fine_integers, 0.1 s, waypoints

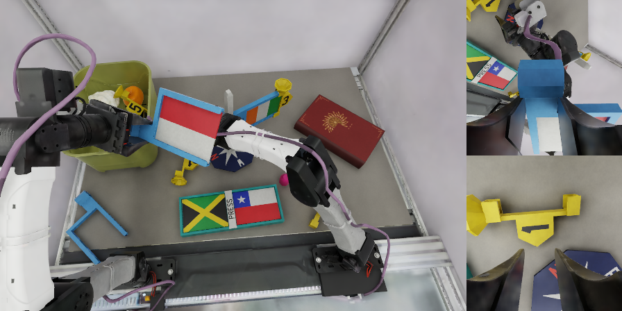R 354 139 66, 14 58 -80, 98 -22 2, 40. L 274 211 356, 57 -30 -76, 69 -33 64, 38. Camera -33 32 816, 45 -3 -89, -7 -100 -1
35413,13872,6632,-20720,-16717,-7062,3988,27400,21086,35647,21196,13189,4577,3797

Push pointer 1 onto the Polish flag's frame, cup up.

34938,13675,6038,-20552,-16882,-6552,4006,26935,20874,35439,21217,13105,4479,0
